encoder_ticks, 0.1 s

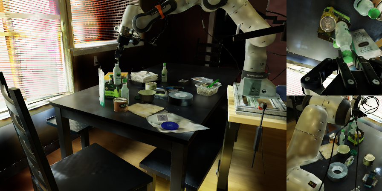R joints 7 42 4 -78 -2 139 -3, 807 151 261, 33 9 -94, -27 96 0, 26. Camera 200 1341 478, 32 -89 -32, -94 -34 0
2131,2526,2094,1163,2022,3635,2015,26

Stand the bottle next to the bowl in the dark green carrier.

2134,2564,2090,1166,2019,3672,2017,0
